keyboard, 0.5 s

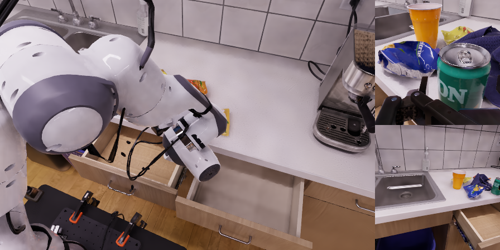R -81 692 632, -41 24 88, 90 0 43, 87. Camera 942, 0 77 64, 100 0 0

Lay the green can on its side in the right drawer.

> r1
